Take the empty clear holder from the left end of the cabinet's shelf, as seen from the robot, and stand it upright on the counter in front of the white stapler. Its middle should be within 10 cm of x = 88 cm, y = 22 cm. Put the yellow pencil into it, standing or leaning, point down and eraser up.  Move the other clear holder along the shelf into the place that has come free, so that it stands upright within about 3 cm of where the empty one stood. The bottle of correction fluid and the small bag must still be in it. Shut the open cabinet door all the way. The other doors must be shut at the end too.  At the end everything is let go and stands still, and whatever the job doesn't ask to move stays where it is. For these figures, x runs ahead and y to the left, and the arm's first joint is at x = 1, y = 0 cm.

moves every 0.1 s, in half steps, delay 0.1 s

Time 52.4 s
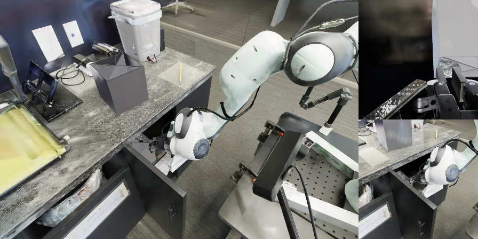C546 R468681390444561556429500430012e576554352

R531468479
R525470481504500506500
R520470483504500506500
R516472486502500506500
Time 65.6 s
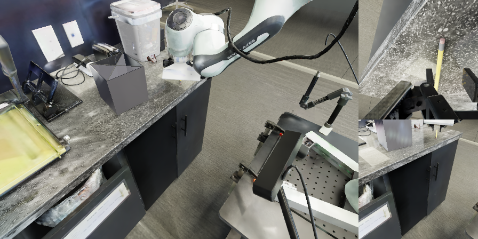C546 R500620438501583555400498505037e591515348

R514524504494504496500
R514524504494502496500
R516524504494502496500
R516522500494502496500
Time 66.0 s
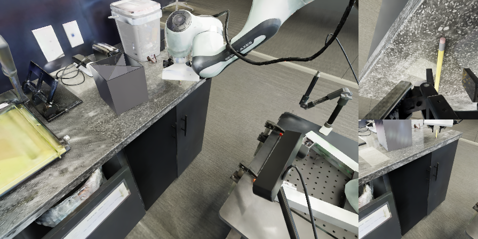C546 R499622440502583555400498505037e590517350

R516518496494502496500
R514514494494502498500
R514512492494502498500
R516512490494502498500
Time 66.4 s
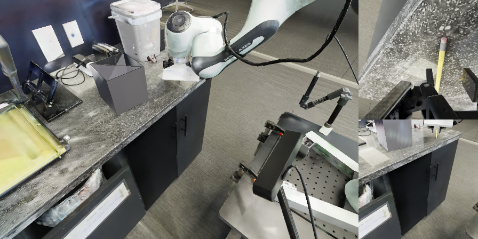C546 R500623441502583555400499505037e590518350

R516514490494502498500
R514512490494502498500
R512510488494502498500
R510506488
R508502490
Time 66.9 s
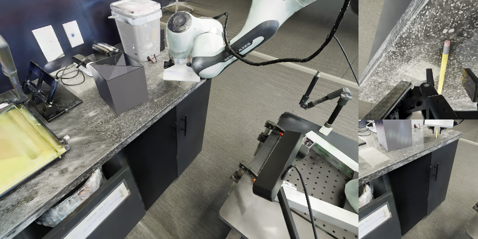C546 R501624441502585553400499506037e590518351

R506498494
R506496496
R504494498
R504494500
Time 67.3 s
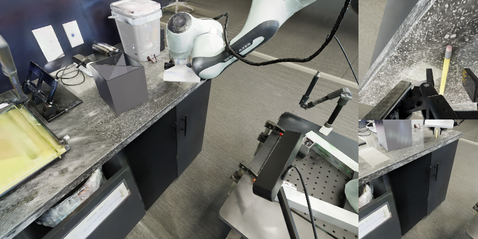C546 R501625440503585552400500506037e591518351

R504494500
R504494500
R502496500
hold
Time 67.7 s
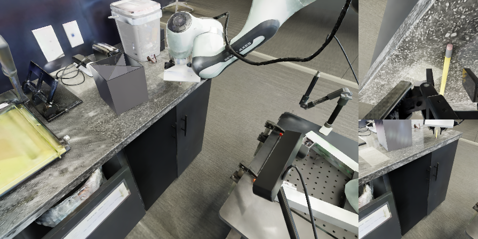C546 R501625440503585553400500506037e591518351

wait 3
R498506504
R498510508
R496512510
R494516512500498500500
R490520514
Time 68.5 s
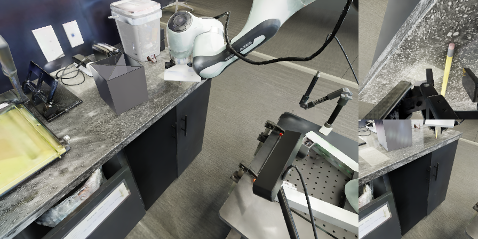C546 R502625440503585552400500506037e591517351

R488522514
R486526516500496500500
R483528519
R481524521
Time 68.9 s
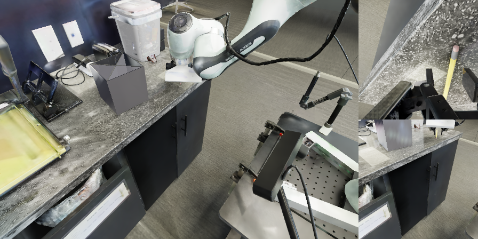C546 R503626440504585552400501505037e591518352

R479526521
R479526519
R478526517
R478524517504498504500
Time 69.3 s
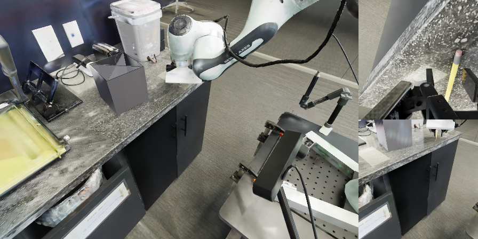C546 R503628441505586551400502505037e590519352

R478522517504498506500
R476520517504498506500
R479520519504498506500
R479516519504498504500
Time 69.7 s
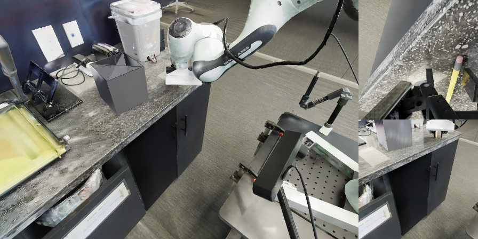C546 R503631440504586551400502505037e590520353

R479514519504498504500
R479512519504498506500
R479510519506498506500
R481510519504498504500
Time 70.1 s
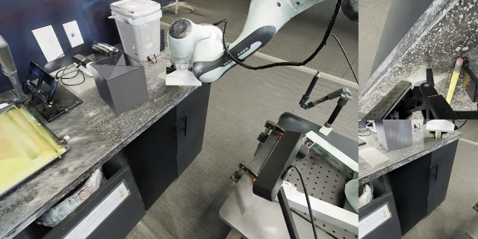C546 R503631440504586551400502505037e590521353

R482510517504500504500
R486508512
R492508508
R500500500500500500500
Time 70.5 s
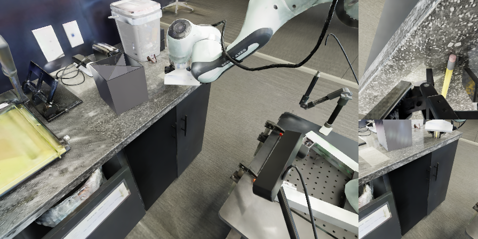C546 R500631443502586552400500504037e589523354

R500500500
hold
hold
hold
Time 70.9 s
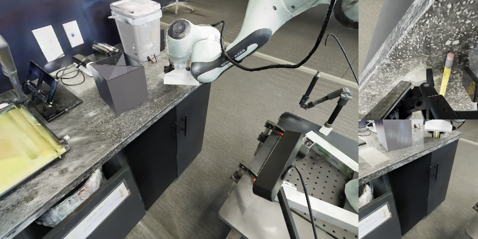C546 R500631443502585552400500504037e589523354

R502500496
R502500496
R504500496
R504500496500500500463
R502500496500500500463
R504500496500500500464
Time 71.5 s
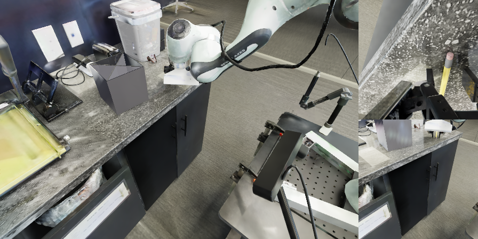C546 R500631443502585552400500504028e589523354

R504502496498500500481
R504502494498500500494
R504504494498500500494
R504502494498500500494
R504502494
R504502494
R504502494
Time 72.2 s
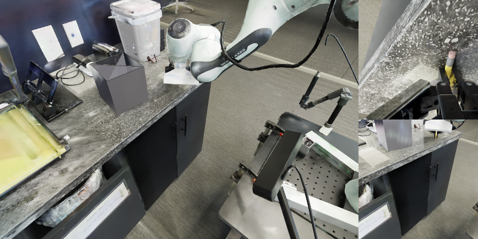C546 R500631444502585552400499504007e589523354

R504502494
R504472494496504502494
R502440494492506504494
R498410492484514510494
R496384492478520517494
R490370492475524521494
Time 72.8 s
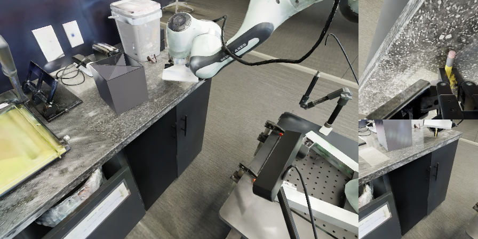C546 R499627442500588548400496508007e591521355

R484368492471526525494
R480374493469528527494
R476380493467530527494
R472384493467530529494
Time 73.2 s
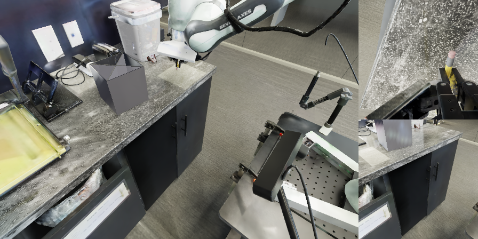C546 R497610440495594534404486524007e597515355

R470386493465530529494
R466386491465530529494
R464386491465530529494e502500502
R460388489465532531494e498502500
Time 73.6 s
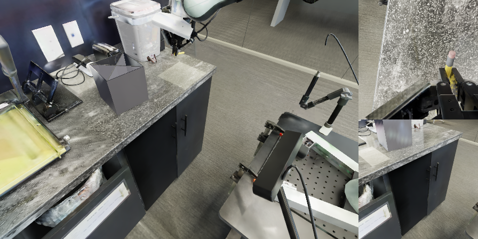C546 R493593437484597517413478544007e600513356

R458390487467532531494
R458392485467534529494
R457392483467534529494
R453394481465534531494
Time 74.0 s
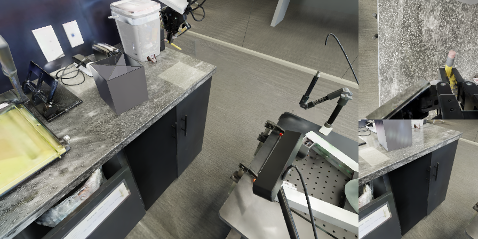C546 R488581434473596505423475558007e601513356

R449394480463534531494
R447398480463534531494
R445400480463534531494
R441404480463534533494
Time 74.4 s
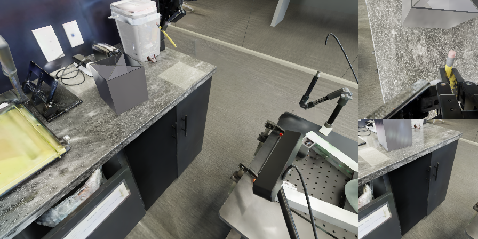C546 R482567430459591495437476574007e601512356

R441406480461534533494
R439410478461534533494
R435412478463536533494
R425426468465534533494
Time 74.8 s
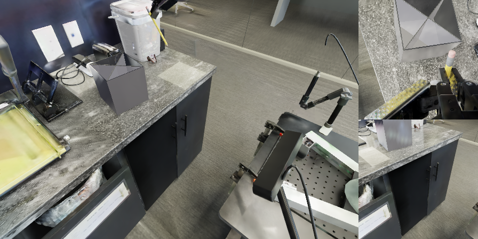C546 R474556425445583486453483587007e602512356

R421440460467534531494
R437460464475526525494
R439476460477524521494
R439484454477524519494
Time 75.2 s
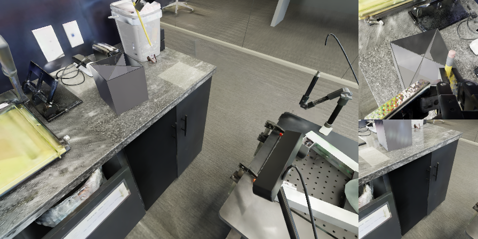C546 R463549419432572483467491594007e602512356

R439486452477524519494
R453486463482518515494
R461488467486516512494
R467484475488516510494
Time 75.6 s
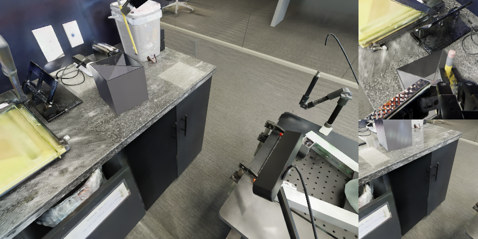C546 R454550412425564482476499597007e601511354

R469484479488516510494
R471484479490514510494
R475484483490512508494
R482482489492512508494
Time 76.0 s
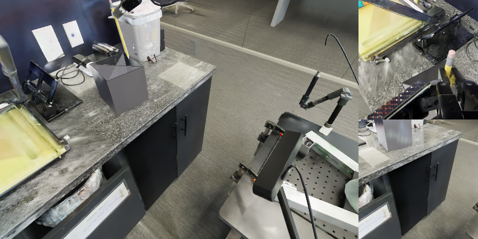C546 R449550407422560483480503598007e600511353

R484482492492510506494
R486482494494510506494
R486482494494510506494
R484482494494510506494
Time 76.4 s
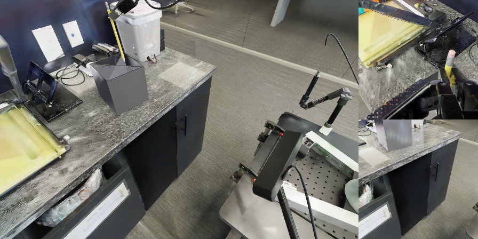C546 R447551405421558483482505598007e599511353

R486482496494510506494
R490480500494508506494
R494480504496508504494
R498480508496506504494
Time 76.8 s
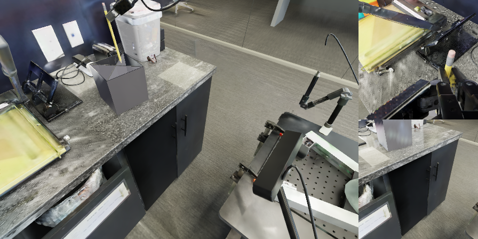C546 R446551403420557483484506599007e599511352

R498480508498506504494
R498480508498506504494
R498484508
R500488504
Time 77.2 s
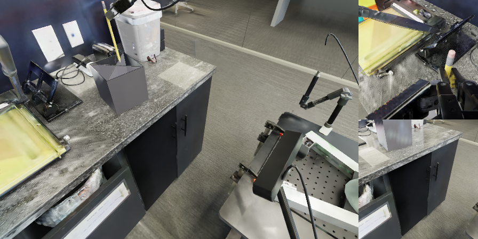C546 R445550404419556484485507599007e599511352

R500494504
hold
hold
hold
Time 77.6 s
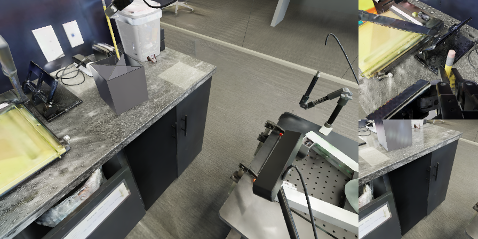C546 R445548404418555485487507599007e599510352

hold
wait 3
R502526498
R504552496
R504580494
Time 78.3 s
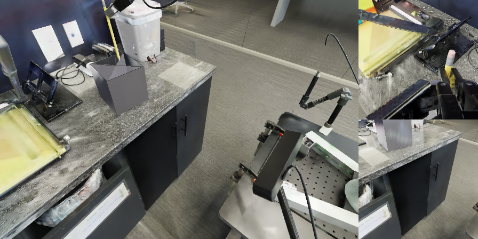C546 R445549404418556485487507599007e599510352

R506600494
R506588496
R506588496
R506586494502494504494
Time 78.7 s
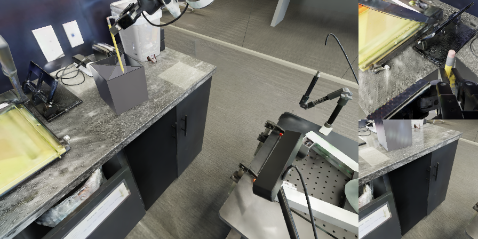C546 R446562404419557487489508599007e598512353

R504572494502494504494
R502574492502494504494
R500570492502494506494
R500566490502494506494
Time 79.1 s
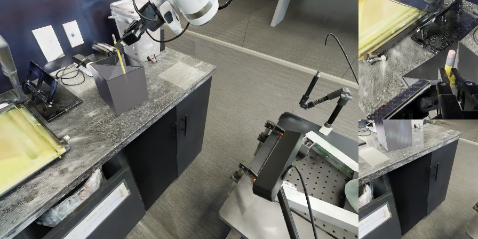C546 R447574403419558486489508599007e598514355

R500548492500494506494
R500540494500496506494
R498530494502496506494
R498528494502496506494
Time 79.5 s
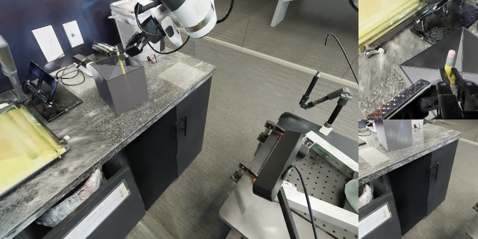C546 R448583403419557486489508599007e598517357

R498524492502494506494
R498522492502494506494
R498518494502494506494
R498516496502494506494
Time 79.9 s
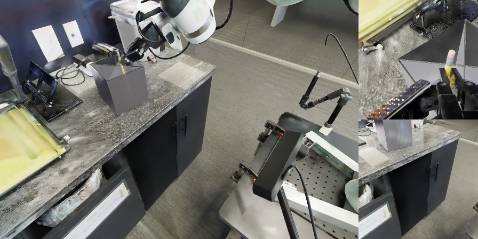C546 R448587403419557486489508599007e597518358

R496516494502496506494
R496514494500496506494
R496510494500496506494
R496504494502494506494
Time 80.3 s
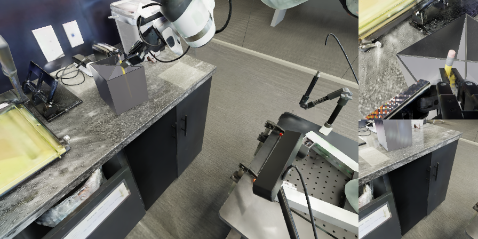C546 R448590402419558486489508599007e597519359

R496500496502494506494
R496496496502494506494
R496496496502494506494
R496496496502494506494
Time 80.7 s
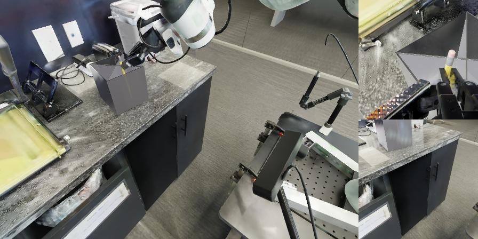C546 R448591402419557486489508599007e597520359

R496498496500496506494
hold
Re496500498
R498500500500500500516
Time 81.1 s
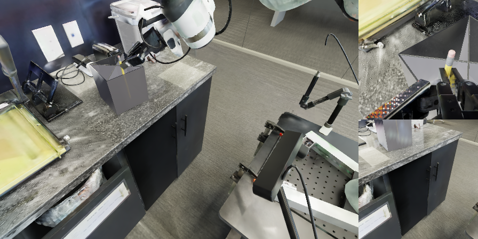C546 R448590402418555485486507599007e598521360

R498498500502500498516
R498498500502500498516e498498498
R498498500502500498506e498498498
R500496502
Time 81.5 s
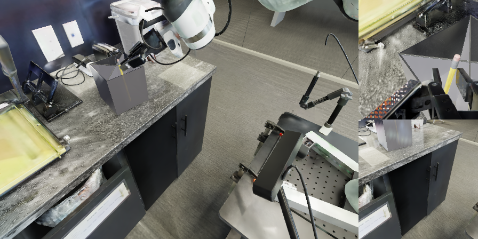C546 R448591402418555484486507599022e598521361

R500496502
hold
hold
hold
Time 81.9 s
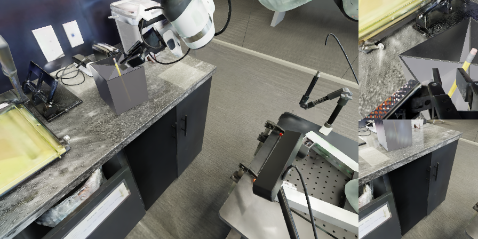C546 R447590402418555484486507599022e598521360

hold
hold
R516488502
R530476505
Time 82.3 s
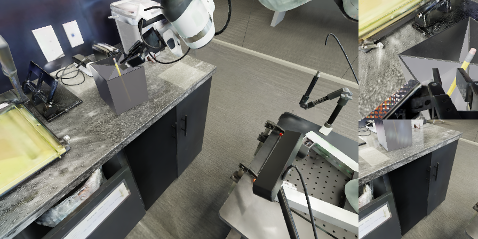C546 R447590402418555485486506599022e598521360

R548462507
R566452506
R586436503
R600426499
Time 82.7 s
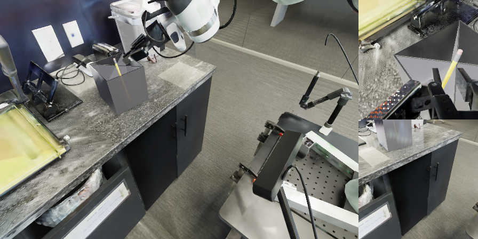C546 R451585405418556487488504599022e601517360

R610418497494498498500
R616414492494496498500
R588442485
R557468480
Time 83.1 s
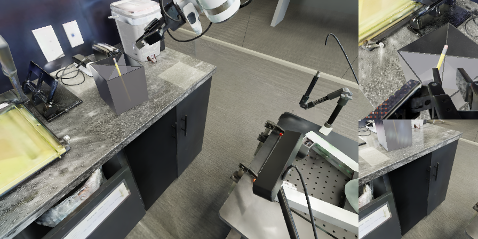C546 R465572409418556487489506599022e611507357

R527492475
R509504476498496504500
R501504478496496504500
R502498486498496506500
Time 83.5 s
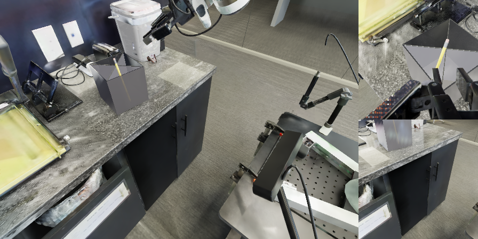C546 R470570407419557486488507599022e616502354

R502496492500496506500
R504494496
R504496500
hold
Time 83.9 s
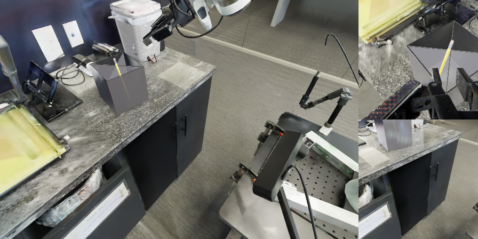C546 R470570406418556485487507599022e616502355

hold
hold
hold
hold
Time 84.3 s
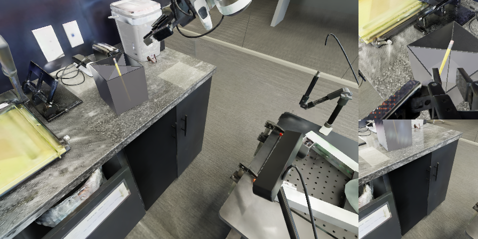C546 R470570406418555485486507599022e617502355

hold
hold
hold
hold
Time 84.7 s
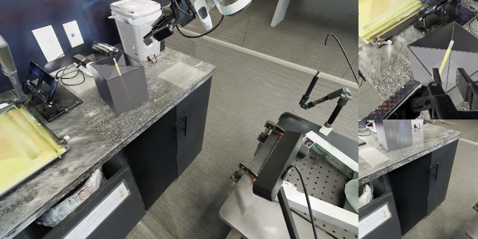C546 R470570406418555485486507599022e617502355

hold
hold
hold
hold
